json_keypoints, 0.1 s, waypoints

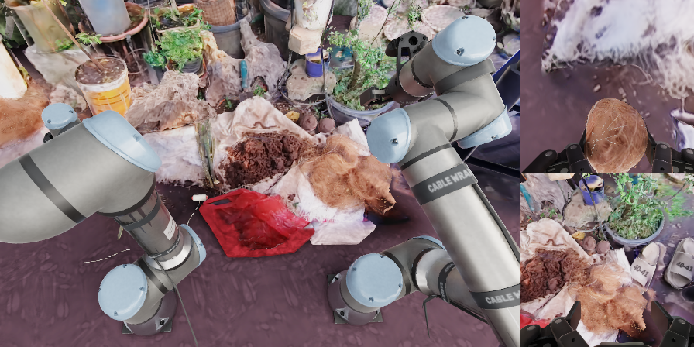R 378 -357 407, 48 -1 -88, 1 -100 2, 88. L 416 533 100, 8 20 -98, 93 -36 0, 65. Camera -176 -25 942, 56 -2 -83, -4 -100 -1
{"right": {"points": [320.2, -355.3, 512.3, 377.2, -303.0, 405.9, 378.7, -410.5, 408.2]}, "left": {"points": [406.1, 509.1, 216.9, 455.7, 518.2, 100.0, 376.5, 548.8, 99.6]}}

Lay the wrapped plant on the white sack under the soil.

{"left": {"points": [434.7, 425.8, 244.3, 475.0, 433.8, 129.4, 440.5, 461.8, 127.9]}}
